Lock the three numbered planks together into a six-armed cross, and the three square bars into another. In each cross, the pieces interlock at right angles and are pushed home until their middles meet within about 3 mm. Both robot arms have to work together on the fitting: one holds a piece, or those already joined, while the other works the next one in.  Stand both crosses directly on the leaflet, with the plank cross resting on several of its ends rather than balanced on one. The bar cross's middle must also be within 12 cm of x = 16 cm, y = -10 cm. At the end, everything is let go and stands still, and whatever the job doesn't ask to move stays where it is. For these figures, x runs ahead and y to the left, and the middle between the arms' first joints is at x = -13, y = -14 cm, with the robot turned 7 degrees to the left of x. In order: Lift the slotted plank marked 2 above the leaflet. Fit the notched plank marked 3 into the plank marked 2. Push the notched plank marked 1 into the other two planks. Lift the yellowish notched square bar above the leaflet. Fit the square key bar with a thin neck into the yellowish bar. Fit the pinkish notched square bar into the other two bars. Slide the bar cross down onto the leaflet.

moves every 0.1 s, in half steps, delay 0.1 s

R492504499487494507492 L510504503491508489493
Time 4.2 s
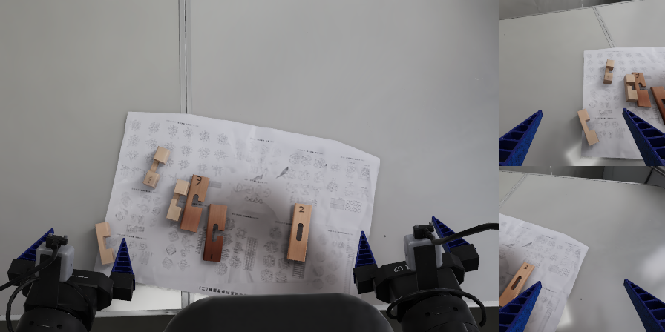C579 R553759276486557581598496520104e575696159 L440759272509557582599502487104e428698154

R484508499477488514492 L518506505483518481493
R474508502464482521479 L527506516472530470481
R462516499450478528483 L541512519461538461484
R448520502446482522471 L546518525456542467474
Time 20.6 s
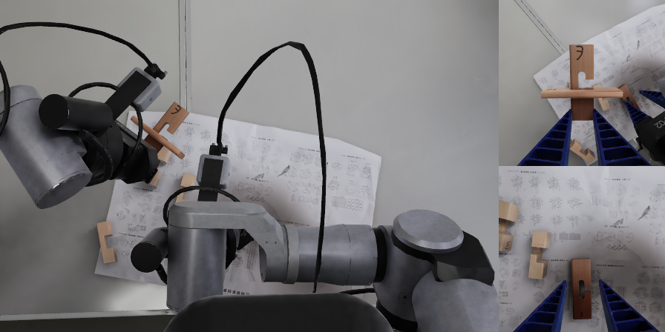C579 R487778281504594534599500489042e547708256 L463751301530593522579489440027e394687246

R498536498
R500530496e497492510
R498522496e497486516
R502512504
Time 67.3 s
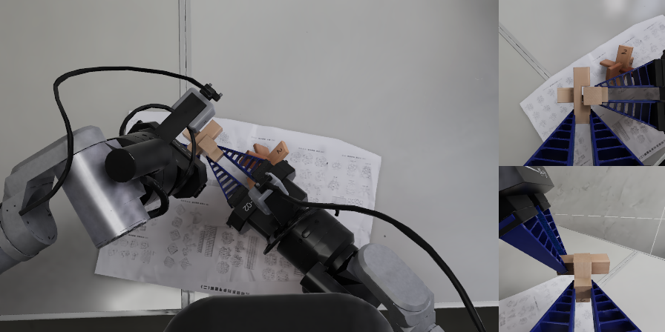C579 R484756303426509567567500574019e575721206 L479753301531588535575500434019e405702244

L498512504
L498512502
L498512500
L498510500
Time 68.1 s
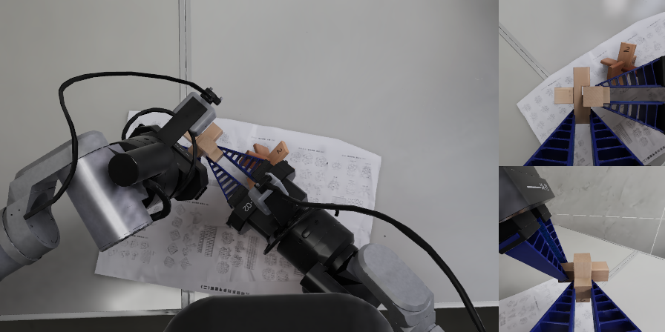C579 R484756303426509567567500574019e575721206 L479757301531588536575500434019e405703243

hold
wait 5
L498502500500500500518
L498502500500500500518
L498500500500500500514
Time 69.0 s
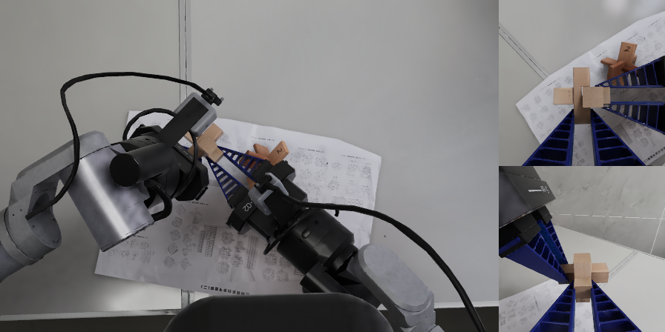C579 R484756303426509567567500574019e575721206 L479757301531588536575501434027e405703243

hold
hold
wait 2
L500482500
L500464500
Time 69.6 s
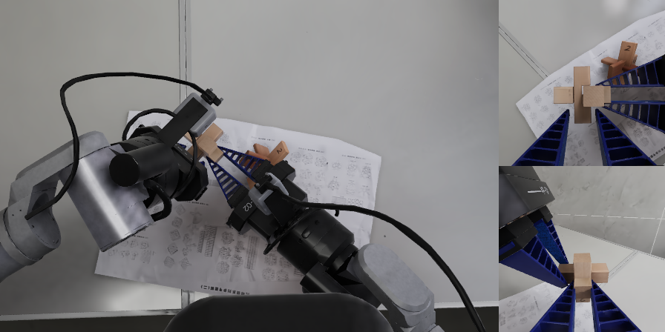C579 R484756303426509567567500574019e575721206 L479757301531588535575500434035e405703243

L498454504
L500454504
L500460506490474499500
L503466508482450499500
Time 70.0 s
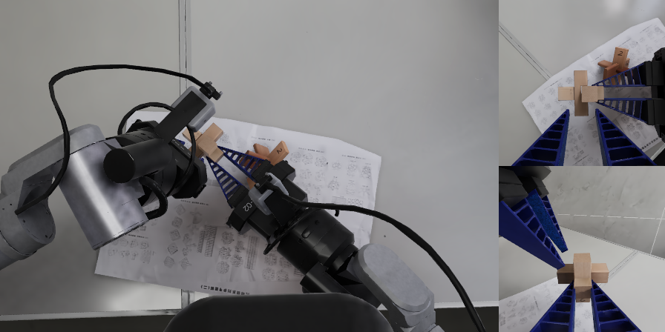C579 R484756303426509567567500574019e575721206 L479749301530589535577499437035e406701246

L511474509480442499500
L508480507478438498500
L508488507478438498500e545480545
L507496509478438498500e537472545
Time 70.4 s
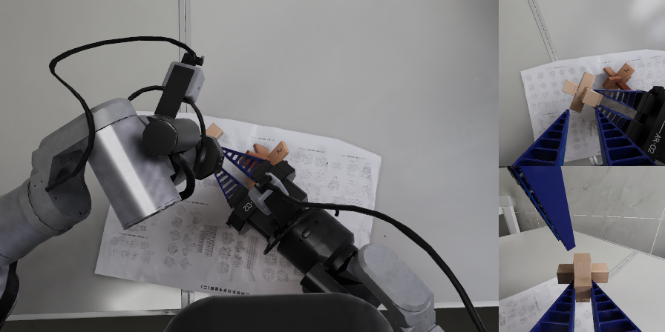C579 R484756303426509567567500574019e575721206 L480744301517594531597490477035e417701254

L505502508478438500500
L508502505478438500500
L508502505478436500500
L508504507476438500500
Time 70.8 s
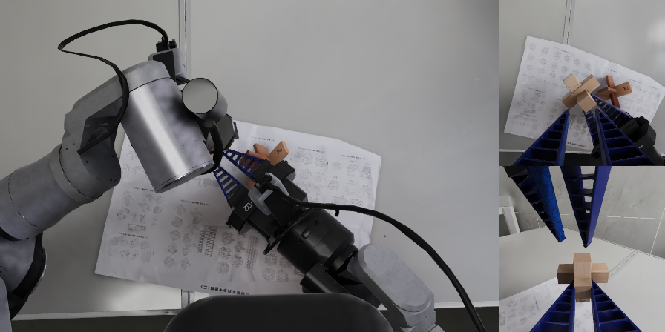C579 R484756303426509567567500574019e575721206 L482744303506598520596489525035e425696261

L508504505476438500500
L506502504478436500500e522468524
L504502504482450501500
L504502504488464499500
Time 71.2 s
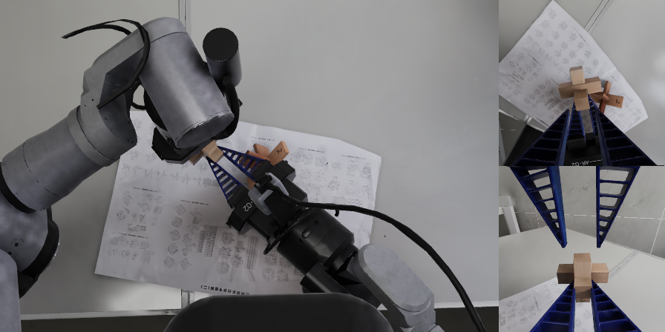C579 R484756303426509567567500574019e575721206 L484745303501600505575496566035e430690267

L502502500492482499500
Le496486506
Le494486506
L496500504
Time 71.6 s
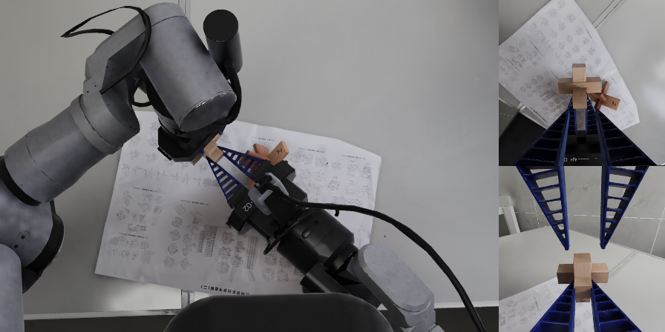C579 R484756303426509567567500574019e575721206 L485745303502600500567499574035e432689268

hold
hold
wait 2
L496512498
L494526498500500502500
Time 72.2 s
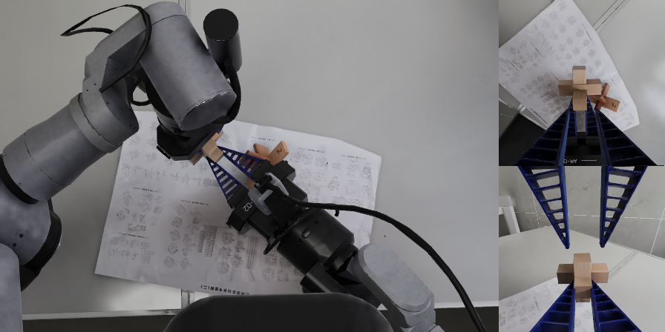C579 R484756303426509567567500574019e575721206 L484745304501600500567499574035e431688268

L494534498
L498532498e488486505
L500524498e485476509
L492514503
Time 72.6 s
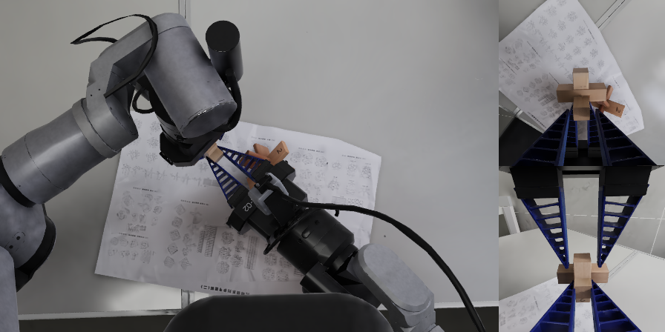C579 R484756303426509567567500574019e575721206 L484751303501600500567500574035e430688268

L498508502500500502465
L498504502500498500465
L500500500500500500479
L500500500500500500482
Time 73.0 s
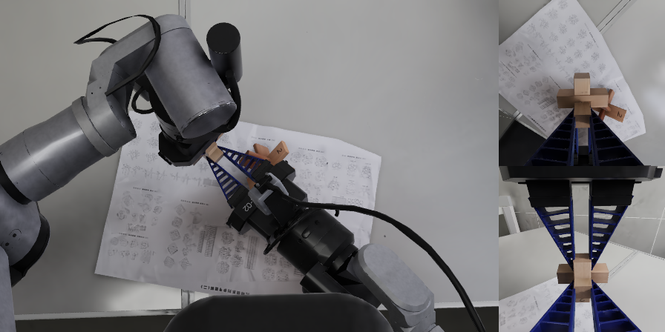C579 R484756303426509567567500574019e575721206 L483752303500600500567500575019e429687268

L500500500500500500482
L500500500500500500482
L498500500500514500490
L498500500500528500490
L498500500500544500490e491466513
L496500500500556500490e491462515
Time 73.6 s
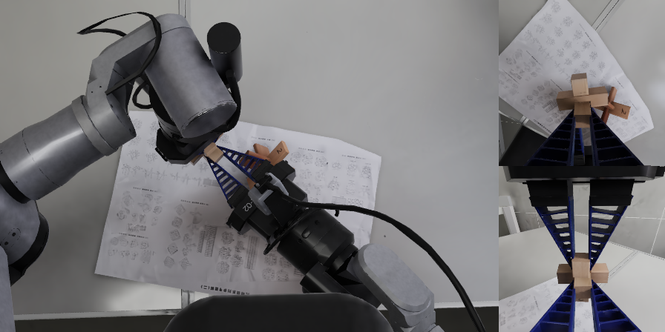C579 R484756303426509567567500574019e575721206 L483752303500600500577500564019e429686269

L496500502500566500490
L496502502500572500490
L496500502500572500490
L496500502500572500490
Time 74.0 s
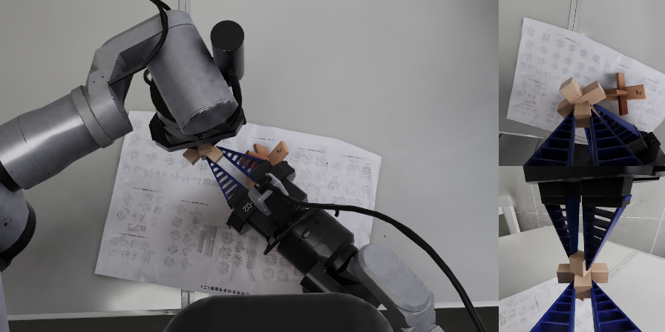C579 R484756303426509567567500574019e575721206 L482752304500600500598500518019e428680271

L496500502500572500490
L496502502500572502490e503476508
L496502502500568502490e503476508
L496500504500564502490
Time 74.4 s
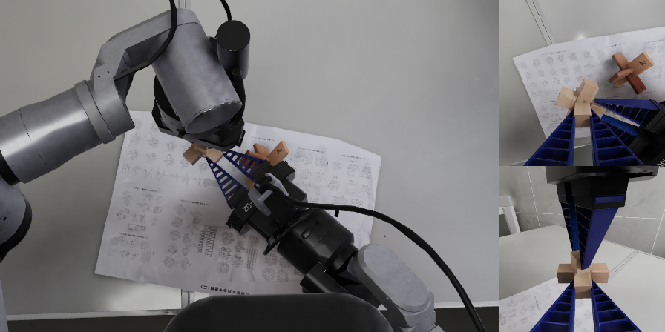C579 R484756302426509567567500574019e575721206 L482752304500600500593500464019e429677272

L496500504500554500490
L496502502500544500490
L496500502500522500490
L498500500
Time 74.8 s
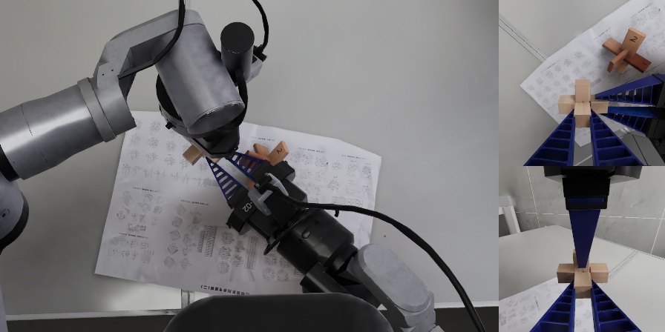C579 R484756302426509567567500574019e575721206 L482752305501600500574500433019e429675273

hold
hold
L500500500498498502490
L502500500498496504490
R500500500500500500521
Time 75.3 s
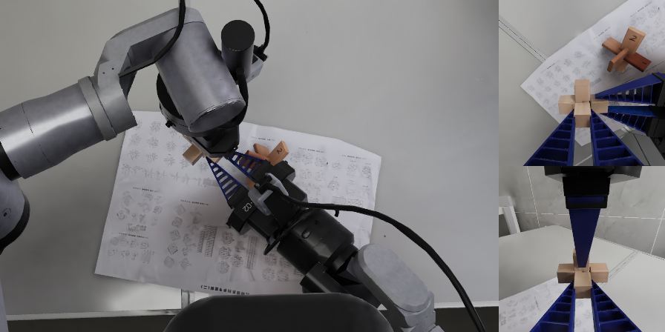C579 R484756303426509567567500574019e575721206 L482752305500600500574500433019e430675273

R500500500500500500521
R500500500500500500517
hold
hold
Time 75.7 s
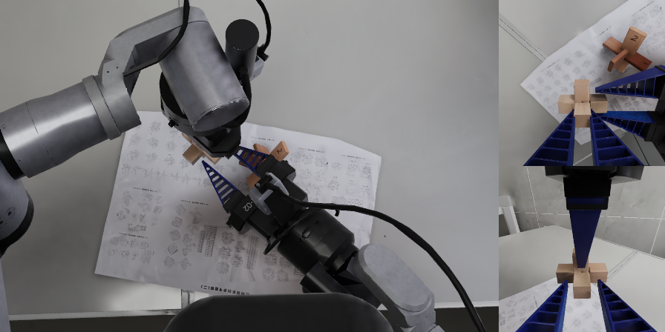C579 R484756303426509567567500574039e576721206 L482752305499600499575500433019e431675273

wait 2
R515498485
R532496470
R545492457
R549484453
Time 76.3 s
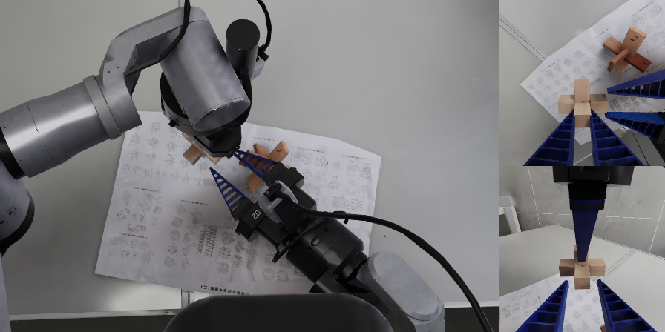C579 R488755299426509567567500574039e578719202 L482752305499600499575500433019e431675273

R545478459 L502516498
R541474465 L502532496e504506498
R522482479 L503554492e506516496
R505496492 L502558494
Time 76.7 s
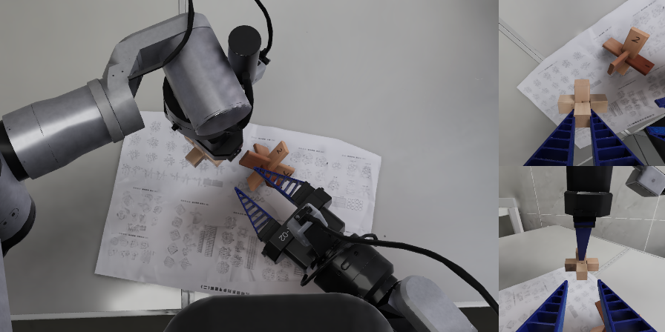C579 R497751292426509567567499574039e585715194 L483757305499600500575500433019e432676273

L502552494
L500540496
L500534498
L500528498
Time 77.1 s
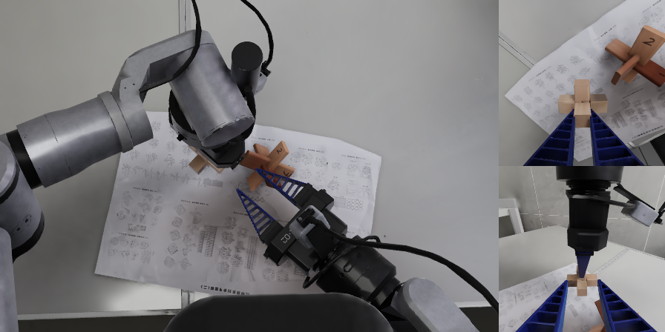C579 R497750291426509567567500574039e586714193 L483766304499600499575501434019e434680272

L500522498
L500518498
L500516498
L500514498
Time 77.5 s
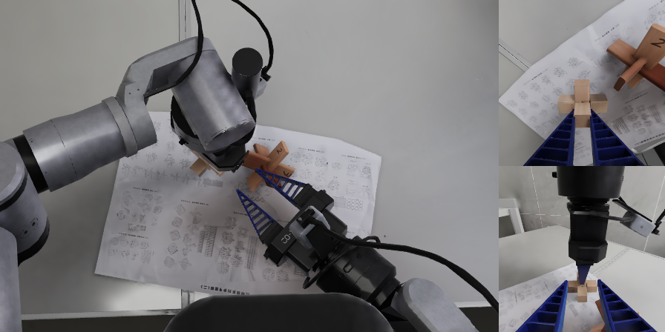C579 R497750291426509567567500574039e586714193 L483770304499600499575500434019e435682271

L500514498
L500512500
L500510500
L500510500
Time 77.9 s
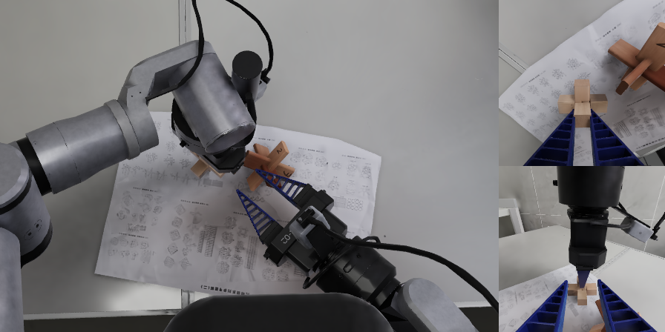C579 R497750291426509567567500574039e586714193 L483772304499600499575500434019e435683271

L500506498500502498522
L500504498500502498522
L500502500500500500517
L498500502
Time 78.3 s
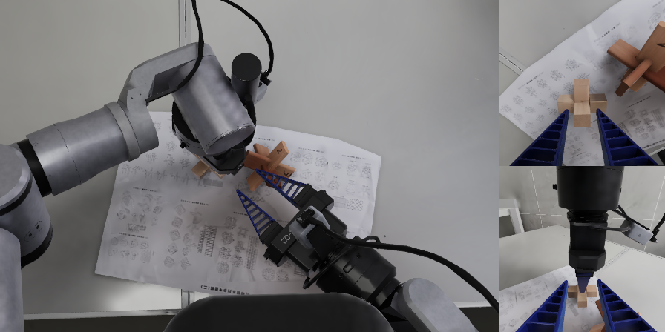C579 R497750291426509567567500574039e586714193 L483773303499600499574500433038e435684271

hold
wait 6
L500486500
L500472500
L504456502
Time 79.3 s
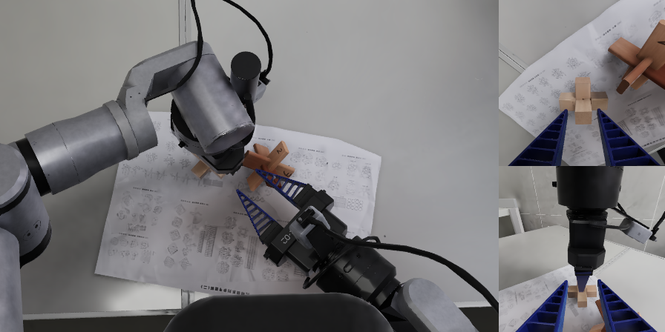C579 R497750291426509567567500574039e586714193 L483772303499600499574500433039e435683271

L504448500
L504444500
L502442500
L502466502
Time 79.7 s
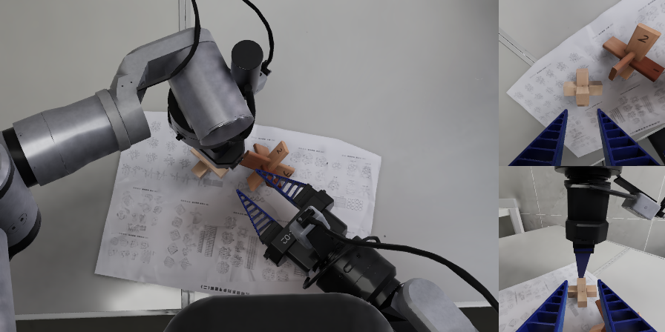C579 R497750291426509567567500574039e586714193 L483761303499600499575500433039e433678272

L502490502
hold
hold
hold
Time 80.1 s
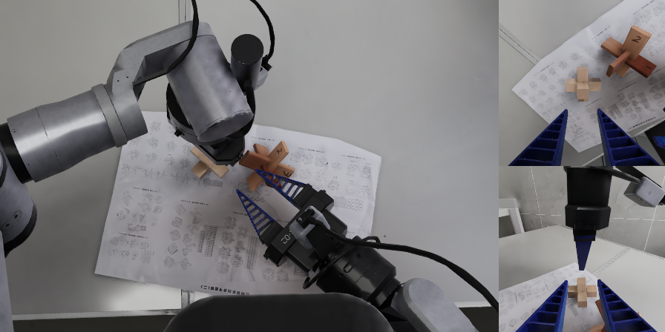C579 R497750291426509567567500574039e586714193 L483758304499600499574500433039e432677273

hold
hold
hold
hold
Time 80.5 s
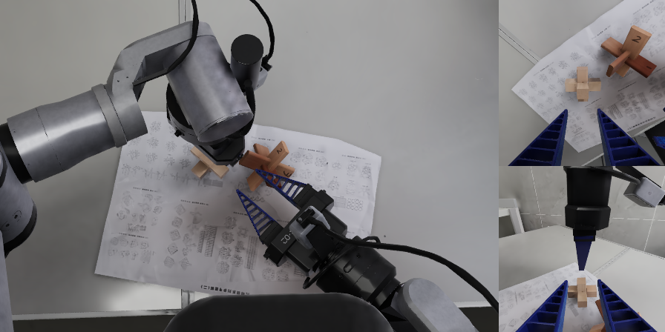C579 R497750291426509567567500574039e586714193 L483758304499600499575500433039e432677273

hold
hold
hold
hold
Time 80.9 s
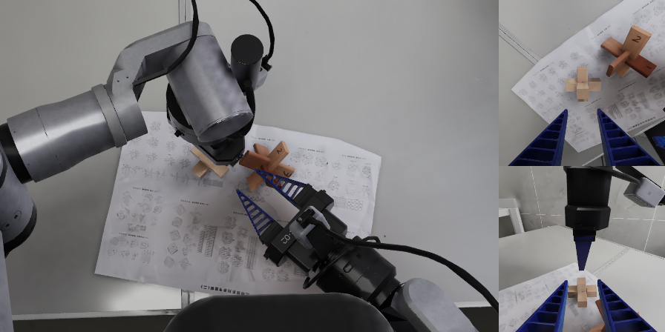C579 R497750291426509567567500574039e586714193 L483758304499600499575500433039e432677273

hold
hold
hold
hold
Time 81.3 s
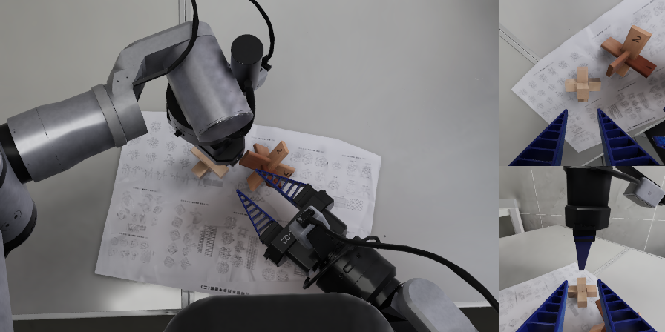C579 R497750291426509567567500574039e586714193 L483758304499600499575500433039e432677273

done
